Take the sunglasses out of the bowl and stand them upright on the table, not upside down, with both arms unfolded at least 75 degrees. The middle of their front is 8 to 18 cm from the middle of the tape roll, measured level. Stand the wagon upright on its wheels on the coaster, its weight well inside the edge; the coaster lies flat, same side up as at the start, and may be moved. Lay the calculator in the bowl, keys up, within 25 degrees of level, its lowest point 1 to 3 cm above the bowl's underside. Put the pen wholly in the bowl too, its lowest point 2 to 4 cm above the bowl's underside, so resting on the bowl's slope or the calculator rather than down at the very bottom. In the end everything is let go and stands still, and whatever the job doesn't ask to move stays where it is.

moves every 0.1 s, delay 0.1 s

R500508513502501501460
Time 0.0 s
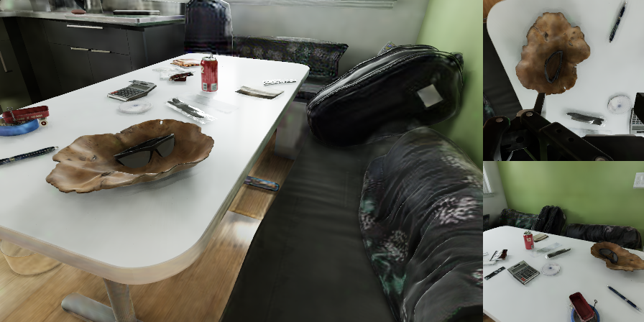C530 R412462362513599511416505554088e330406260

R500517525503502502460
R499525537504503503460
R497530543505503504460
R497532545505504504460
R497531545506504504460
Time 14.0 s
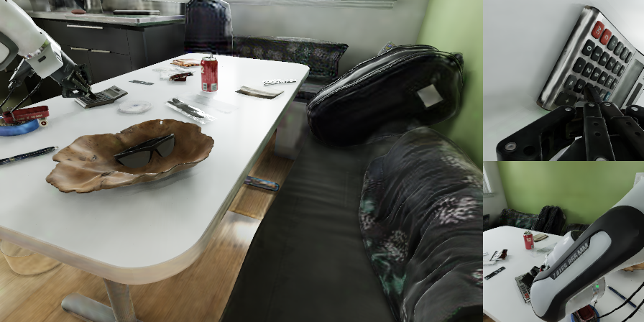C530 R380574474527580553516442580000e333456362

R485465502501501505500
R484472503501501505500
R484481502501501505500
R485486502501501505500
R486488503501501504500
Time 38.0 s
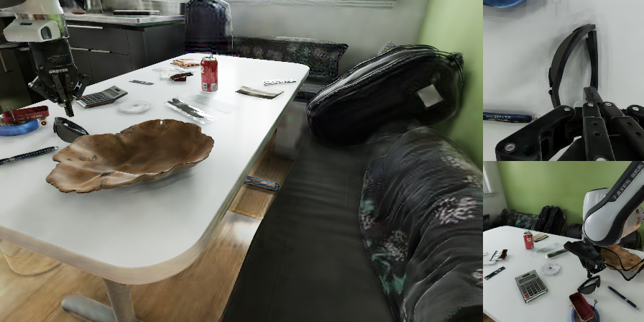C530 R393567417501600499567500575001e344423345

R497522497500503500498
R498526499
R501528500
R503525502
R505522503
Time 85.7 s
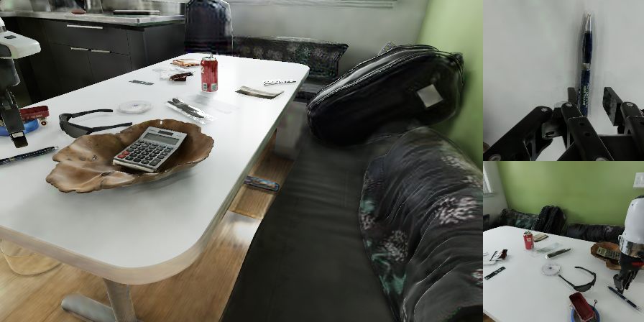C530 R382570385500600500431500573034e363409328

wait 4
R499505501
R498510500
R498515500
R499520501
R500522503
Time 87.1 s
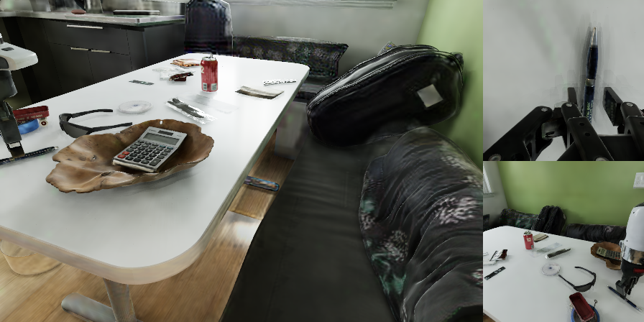C530 R380575383500600499430501572034e363412332

R504510508
R504510508
R505509508
R505509508
R504509506
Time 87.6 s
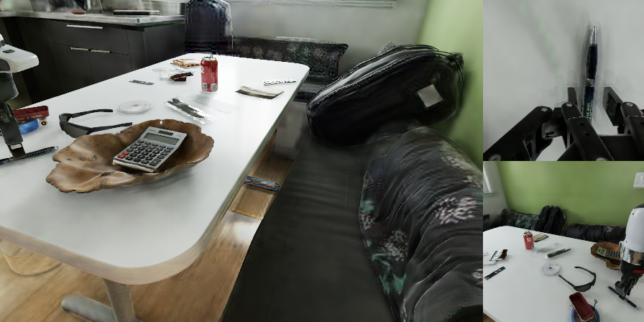C530 R381576384500600500431501572034e364413333

R503507504
R502504502500499500466
R501501501500499499466
R500499500500499499470
R500498500500500500479
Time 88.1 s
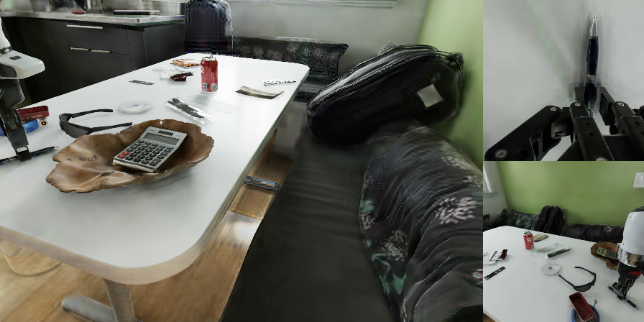C530 R382579385500600500432500573017e365415336

R499498499500500500488
R499498499500500500488
R499498499500500500488
R499498499
R499498499
R499498499
R499498499
R501489499500497500490
R503479498500495500490
R513471494499488500490
R521466489498482500490
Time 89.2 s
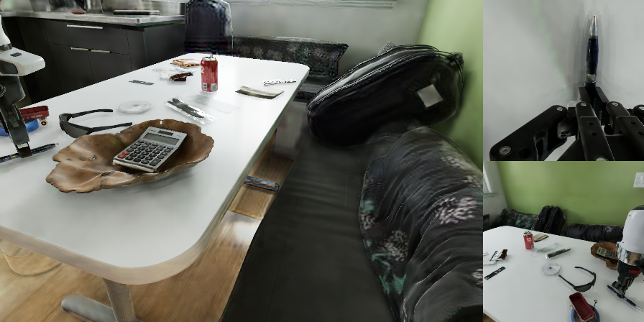C530 R382577386501600501429499571012e365414334

R530466485498477500490
R537469482498475500490
R541473480498474500490
R543476479497474500490
R542479479497474500490
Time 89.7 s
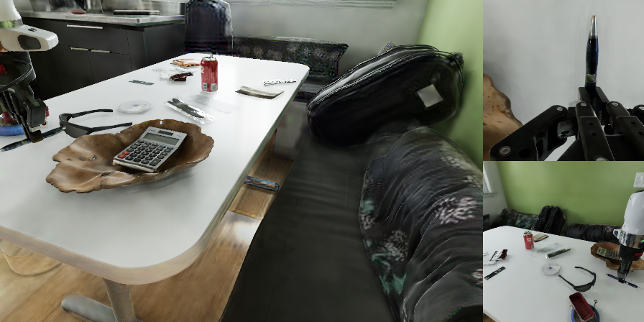C530 R394566384500600501413500549012e367408324

R542481481497473500490
R543483482498473500490
R544485484498473500490
R545488485498473500490
R546490486497474500490
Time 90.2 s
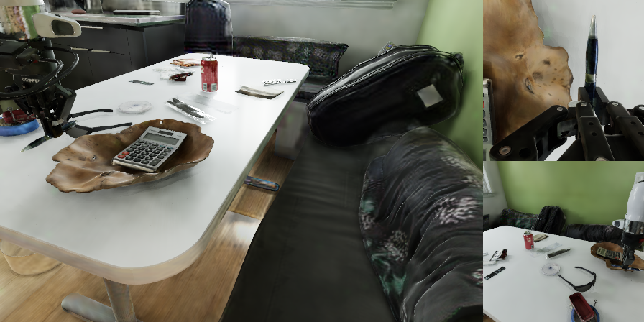C530 R407561378500600501402500521012e370405318

R534493490497481500490
R531497490497483500490
R529500491497483499490
R529503491497484499490
R525504492497488500490
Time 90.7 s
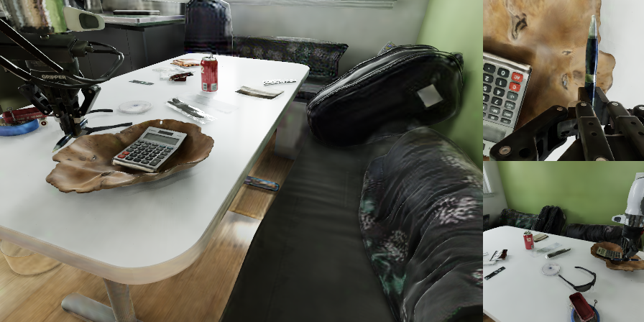C530 R420558375500600501400501494012e373405316

R522509493497489500490
R518513494497490500490
R516515495497491500490
R514515496498492500490
R515514498498492500490
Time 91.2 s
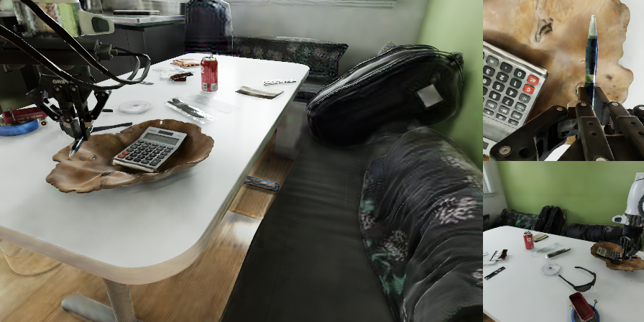C530 R425560372500600500402500481012e376406317

R515513499499492499490
R515513500499493499490
R513512500499494499490
R511510501499496499490
R510508501
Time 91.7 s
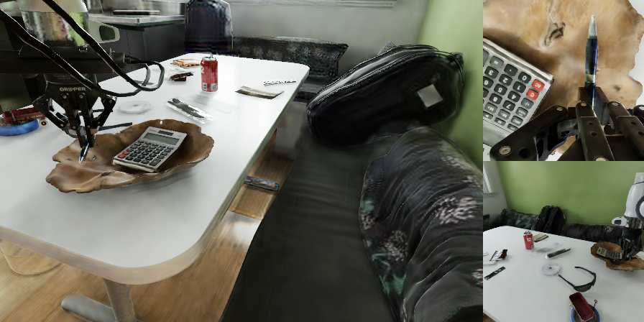C530 R427562371500600499403499474012e378408318

R509507502
R509506501
R509505501
R508505500
R505504500
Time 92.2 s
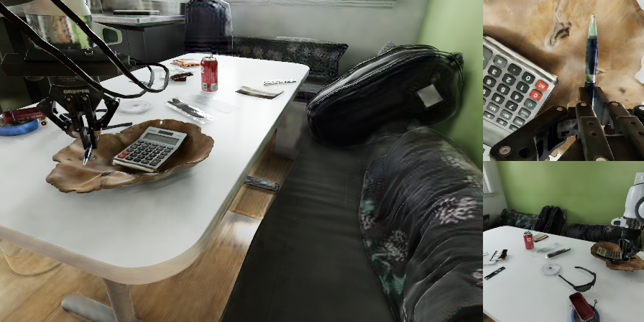C530 R428563371500600499404500472012e379409319

R502503501
hold
R498499501
R498498500
R499498500
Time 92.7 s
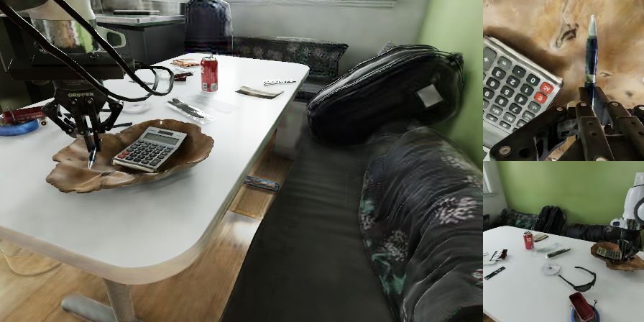C530 R429565372501600498404500471012e381409320

R499498499
R499498499
R499498499
R499498499
R499498499
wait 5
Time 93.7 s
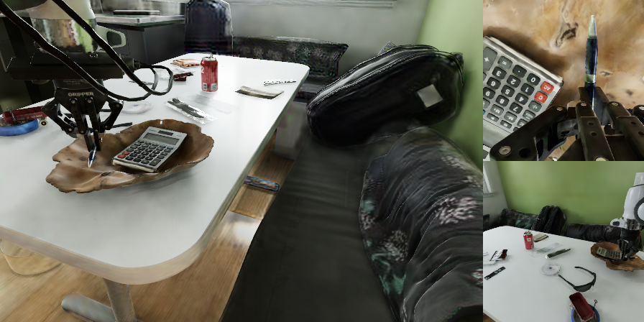C530 R429564372501600499404500472012e380409320

R499500498
R499500498
R499500498
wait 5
R500507500
R499513500
R500516501
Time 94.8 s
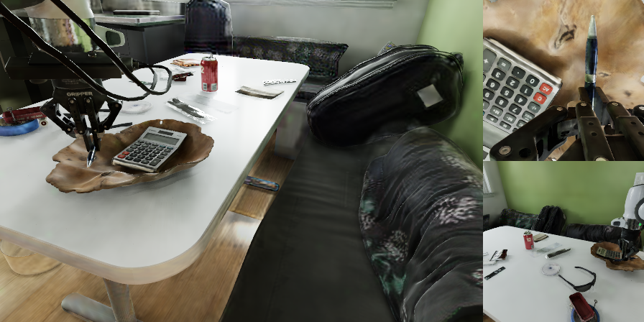C530 R429564371501600498404500472012e380409320

R501518502
R502518503
R502516504
R502514504
R502511505
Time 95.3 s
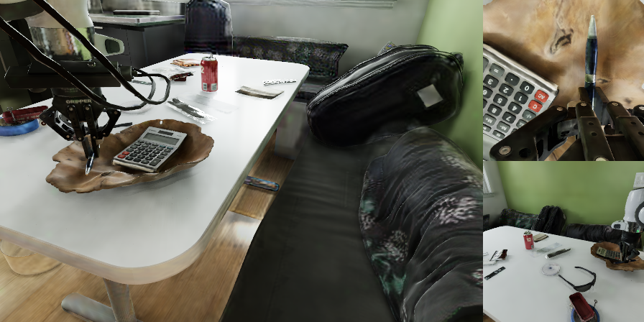C530 R428567370500600498404500472012e382410321

R503510506
R503509506
R503508506
R503508506
R503508506501500500514
R502508506501500500510
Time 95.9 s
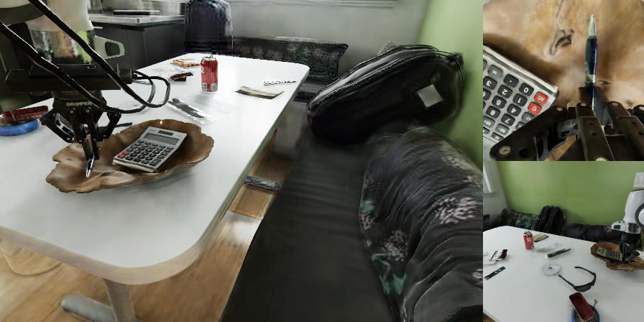C530 R428568370501600498404500472012e382411322

R502506505501500500510
R501504504
R500501502
hold
hold
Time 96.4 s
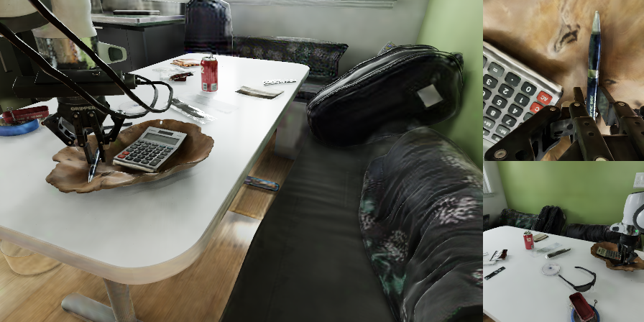C530 R429571371501600498404501472022e384413324

hold
hold
hold
R500498499
R500488499
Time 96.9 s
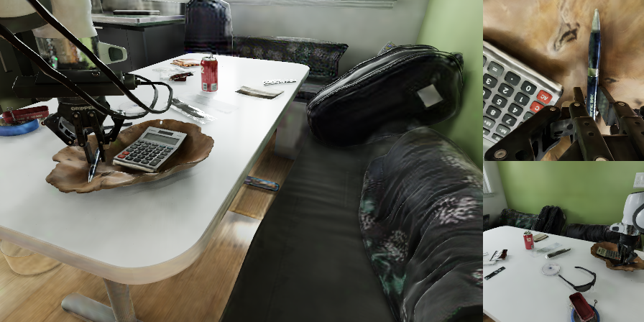C530 R429571372501600499404501472022e383412324

R500477499
R490471507500506500500
R478468512500511501500
R466472519500517501500
R457477523500519501500
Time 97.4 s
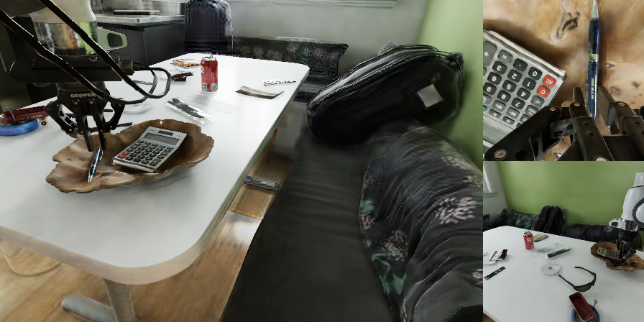C530 R429565374502600500403502475022e381410322

R453484523500521501540
R453488523500521501540
R455490522500522500540
R457491522500522500537
R459492522500522500528
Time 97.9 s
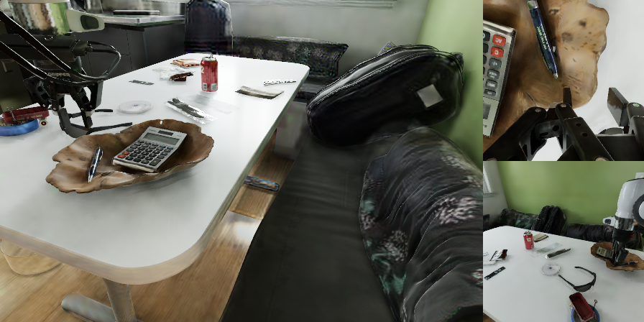C530 R413560388502600503400502501047e373408321

R461492522500521500519
R463493524500521499511
R464494526500521499500
R465495527500521498500
R466496527500521498500
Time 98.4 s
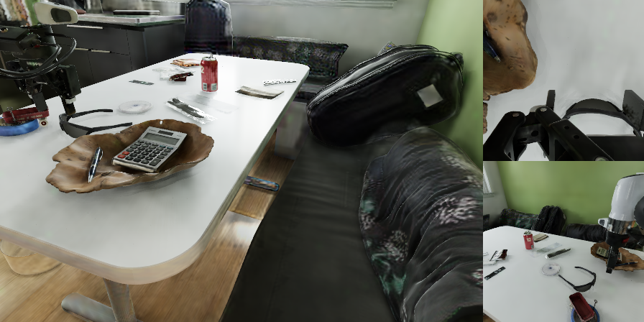C530 R397557398502600506403500526071e367407323

R467498527499520498500
R468500527499520498500
R468502528499520498500
R468504528498521498500
R468506528498521498500
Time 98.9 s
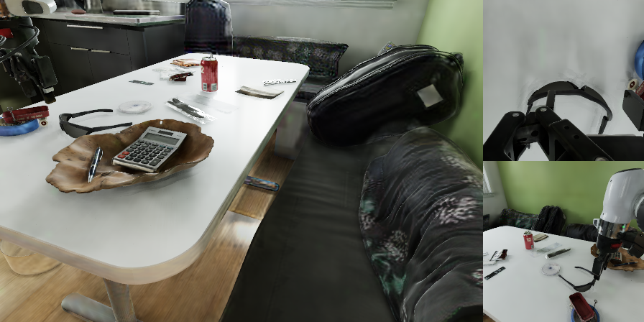C530 R383555410503600509413499549071e362408326

R469506529498521497500
R481507520497515497500
R484507518497514497500
R487507516497513497500
R487507516497513497500
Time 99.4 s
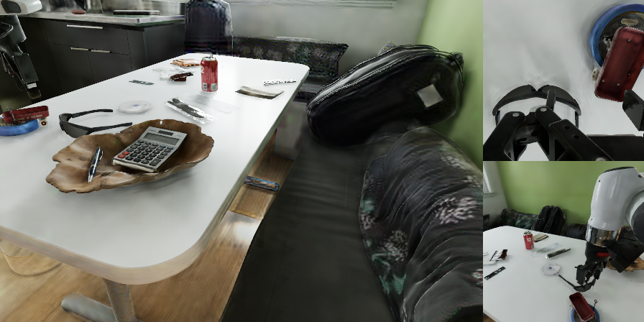C530 R371555420504599509425497566071e358411331

R491506511497509496500
R492508509497508496500
R495509507497508496500
R496509506497508497500
R497508506497507497500
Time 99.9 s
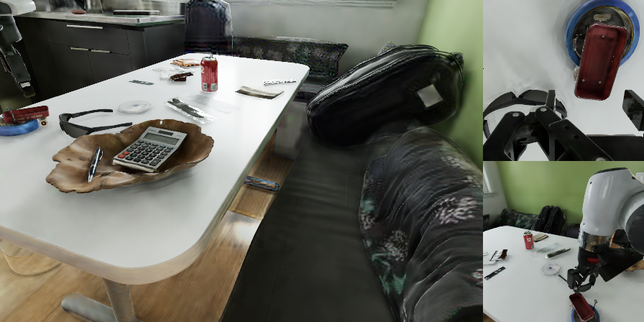C530 R366556424505599509432497573071e355413334

R497508505497506497500
R497507505497506496500
R497507504497505496500
R497507504497505496500
R499507502497504497500
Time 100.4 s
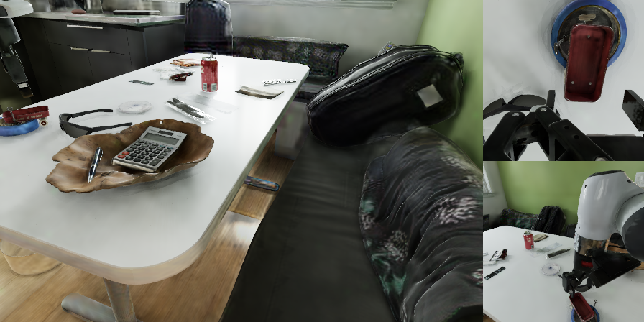C530 R362558427506599510437496577071e353414336

R502506500496503497500
R504505498496502497500
R505504497497502497500
R504504497497502497500
R504504497497502497500
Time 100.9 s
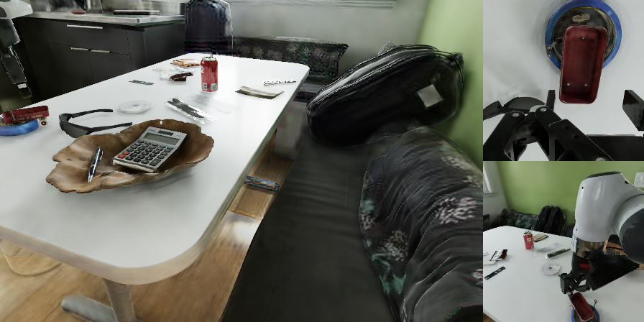C530 R362558428506599509438497578071e353415337

R503504498497501497500
R502503499498500497500
hold
hold
hold
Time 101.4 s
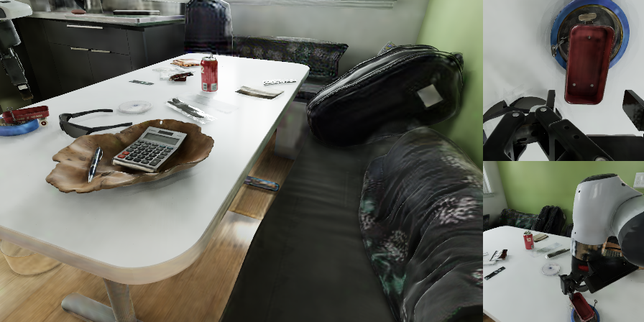C530 R363559427509599506439501579071e352416338

hold
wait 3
R497513500500503501500
R495527500500506501500
R495532501500505501500
R495532503501503501500
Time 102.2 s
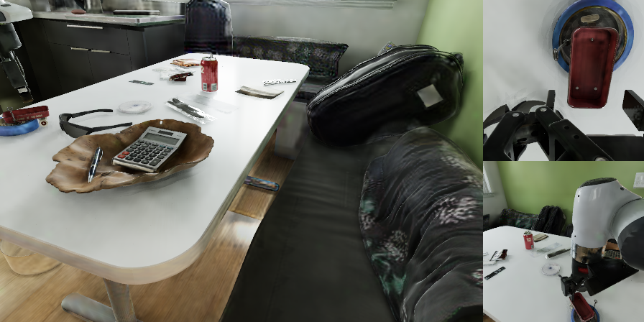C530 R363562426510599505441502581071e351417339

R496526506502502501500
R497519507503502501500
R497512507503501501500
R497508506503501502500
R497505505503501502500
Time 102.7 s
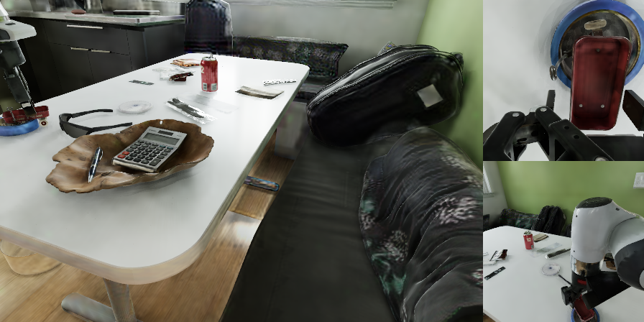C530 R362570426511599504442503581071e350421344

R497504505503501502500
R497504505503501502500
R497504504503501502500
R497504504502501502500
R497503504502501502500
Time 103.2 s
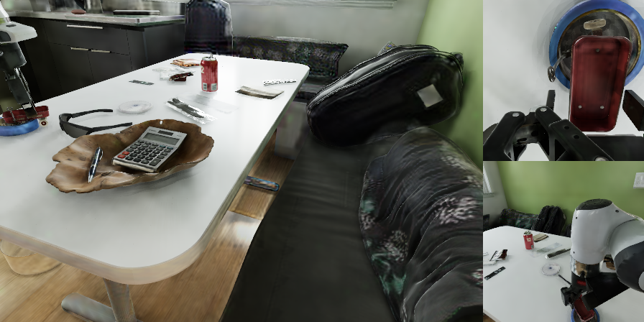C530 R362571427511599504442503581071e350422345

R497503504502501502500
R497503504502501502500
R497503503502501502460
R497502502502501502460
R498501501501500501460
R499500500500499501460
R500500499500499500460
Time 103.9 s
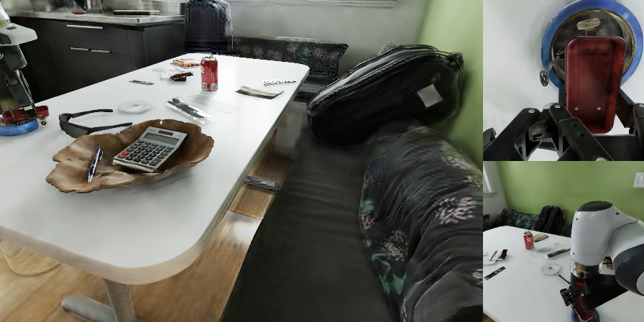C530 R362572428509599506444500583051e350423345

R500500499500499500460
R500499499500499500460
hold
hold
hold
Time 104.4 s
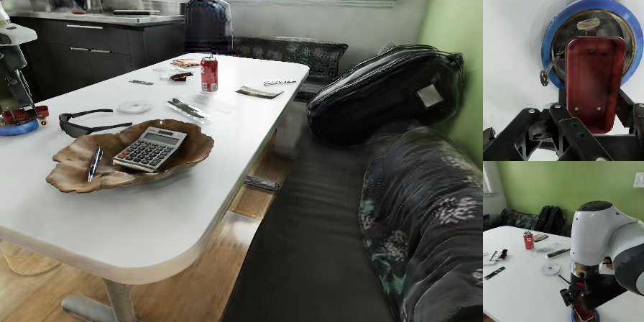C530 R362572428509599506443500582051e350423345

hold
R500489499
R500479499
R502466500
R504455500
R514456504
R524461508
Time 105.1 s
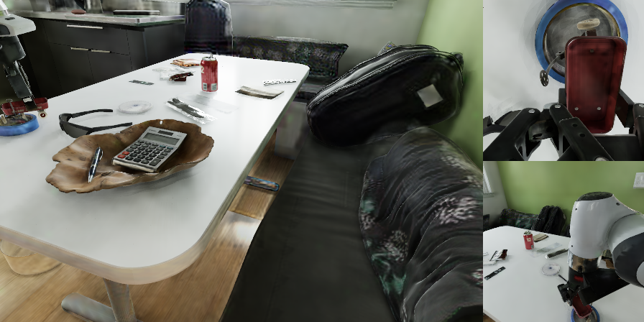C530 R361565430509599508442498582051e351420343

R533470514
R538479520
R539486524497499500490
R538490526497499500490
R536494529
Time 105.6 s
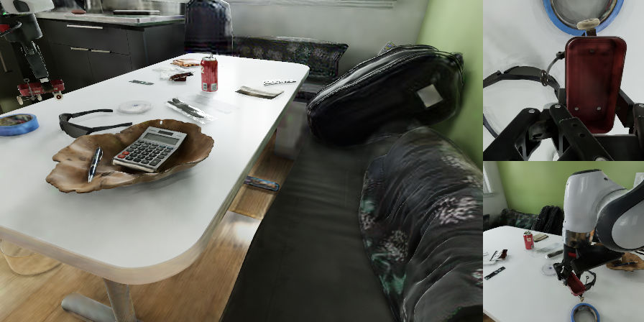C530 R372556436509599508442498582051e355417340

R535498530
R534500532
R534501532
R534502533497499500490
R535502533
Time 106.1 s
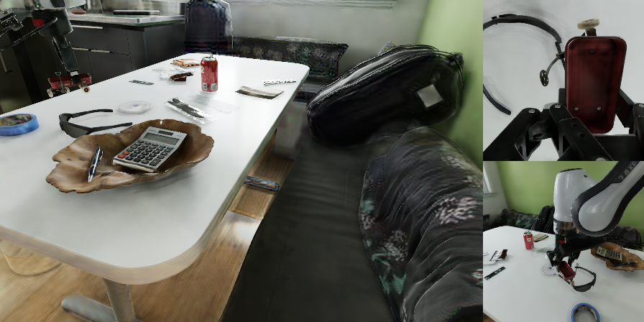C530 R387553446509599508441499581051e360423345

R535503533
R535504533
R535506534
R535507534498499500490
R534509534
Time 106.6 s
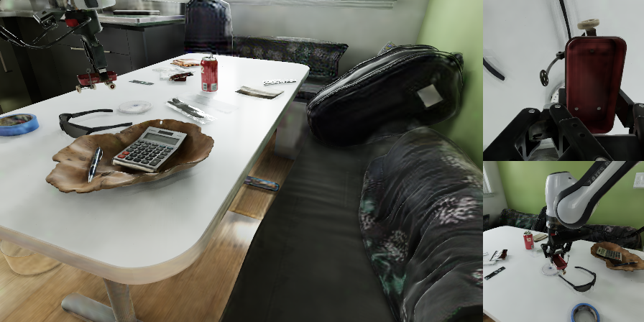C530 R399553455509599508441499581051e364430351

R534511534
R523509525
R521510524
R518511521
R517510521497499501490
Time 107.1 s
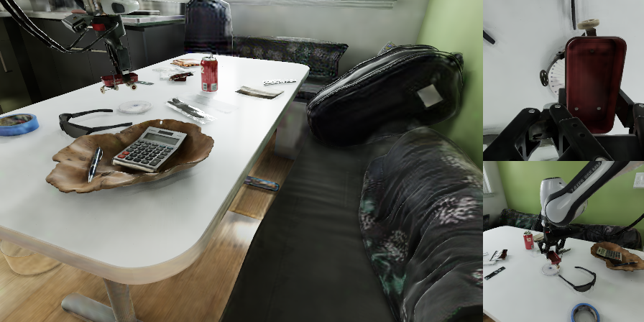C530 R412556465509599508440499580051e370442357

R513508516
R511510513
R508511511
R505512509
R504511507
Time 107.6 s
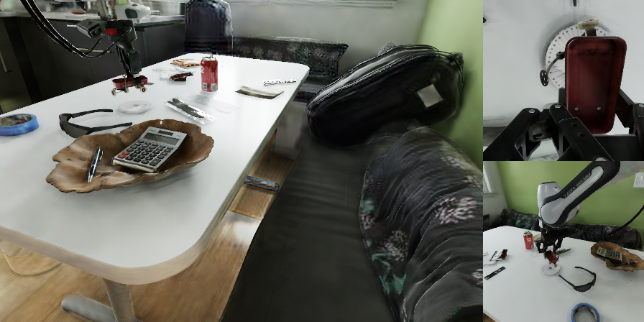C530 R417560470509599508440499580051e373450360

R504510506
R504509505
R504508505
R503507504
R501505503
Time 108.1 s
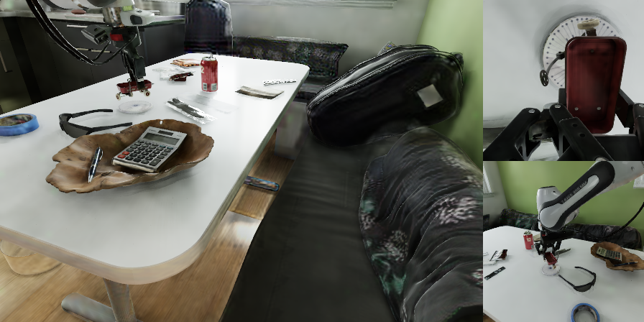C530 R419563472509599508440499580051e375454362

R500503502
hold
hold
hold
R498500499
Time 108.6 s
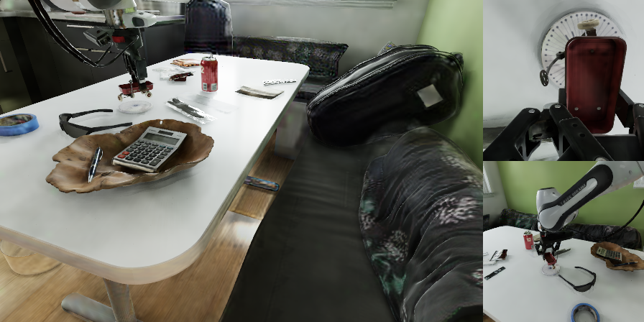C530 R419564472509599508440499580051e375456362

hold
hold
hold
hold
hold
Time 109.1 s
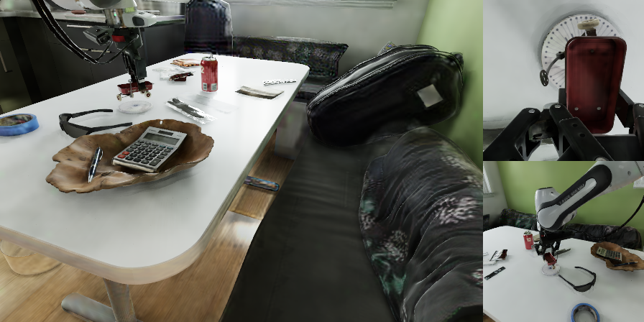C530 R419564472508599506439500580051e375457363

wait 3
R501506499
R502512499
R502515499
R503515500
R503512502
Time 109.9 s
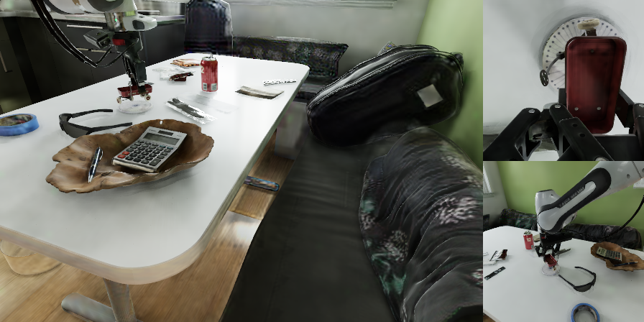C530 R419566472508600505439501580051e375459363

R503508504
R503505505
R503503505
R503502504
R503502504
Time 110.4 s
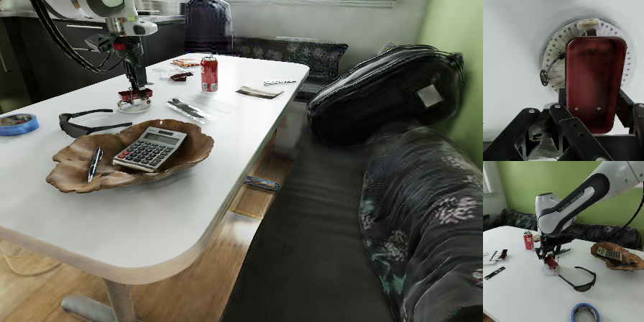C530 R419570471508600504439502579051e376461363

R503502503
R503502503
R502502502
R501501501
R500501501501499499515
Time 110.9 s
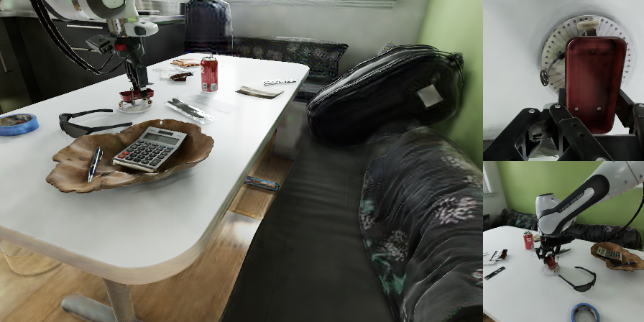C530 R420570472508600506439501580051e376461363

R500501500501499499515
R500501499500499499515
R499501497499499500509
R499500497
R499499497
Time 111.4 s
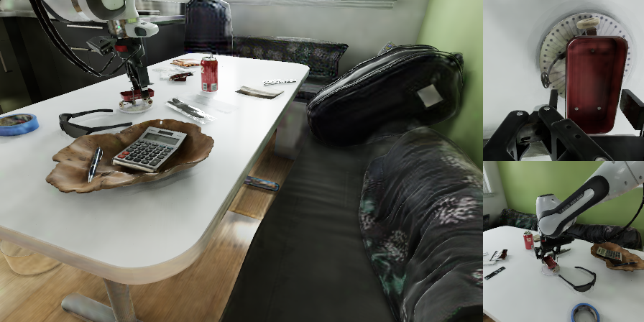C530 R420570473509599507439500580066e376462363

R499499497
R499499497
R499499498
R499499498
R499499498
R499499498
R499491498
R499484498
R499470498
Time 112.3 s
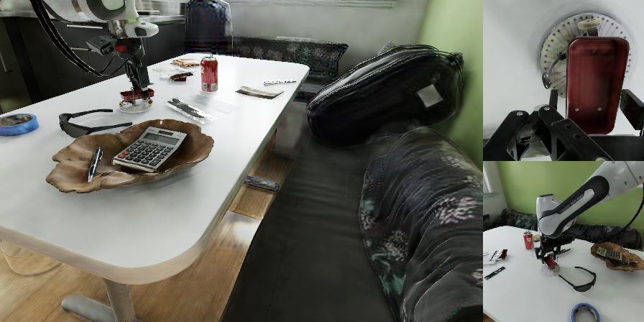C530 R420571473509599507439500579066e376462363

R499459498
R500449494
R500444490
R502444484
R504445479
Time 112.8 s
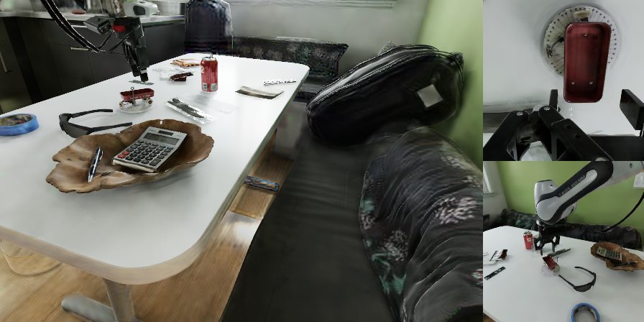C530 R421556473509599507439500579066e375454361

R505450474
R506453471
R507459468
R507462467
R504475474
